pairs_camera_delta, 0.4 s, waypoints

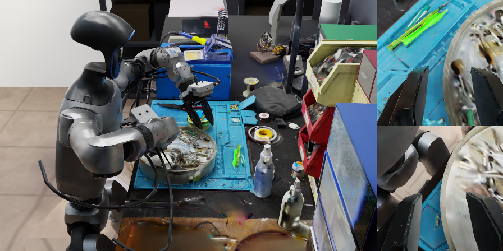R -115 63 1091, -40 31 86, 81 -33 49, 33. L 48 -5 1200, 44 89 -13, -80 33 -50, 34. Camera 729, 0 -84 -54

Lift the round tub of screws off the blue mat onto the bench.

R: position x=-10 y=+2 z=+24 rotation rx=+1.6 ry=+10.2 rz=+7.0 grip=-1 | L: position x=+10 y=+24 z=-9 rotation rx=+0.1 ry=+10.1 rz=+6.9 grip=-1
